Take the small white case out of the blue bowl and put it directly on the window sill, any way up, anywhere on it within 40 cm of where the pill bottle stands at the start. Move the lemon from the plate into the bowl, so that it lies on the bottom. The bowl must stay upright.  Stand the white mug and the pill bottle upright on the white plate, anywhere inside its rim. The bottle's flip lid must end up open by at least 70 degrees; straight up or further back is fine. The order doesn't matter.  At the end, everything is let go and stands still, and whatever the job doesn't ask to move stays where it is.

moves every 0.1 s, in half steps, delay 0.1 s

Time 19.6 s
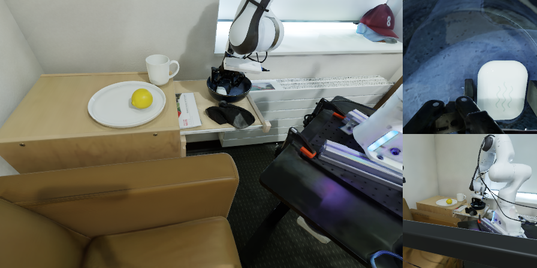C547 R528620427482598499402482490056e588463391

hold
hold
hold
hold
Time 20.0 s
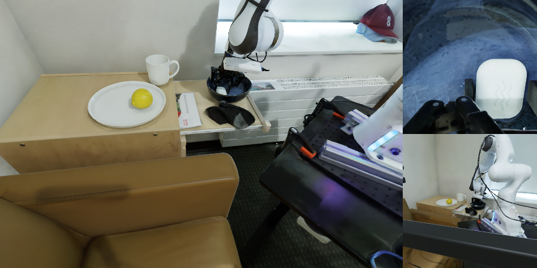C547 R528620428482598499402482488056e588464391

hold
hold
hold
hold
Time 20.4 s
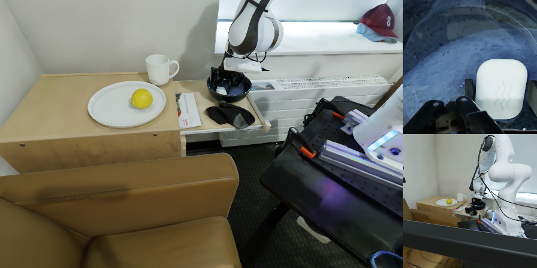C547 R528620428482598499402482487056e588464391

R503500501499500498460
R503500501499500498460
R503500501499500498460
R502500499499500498460
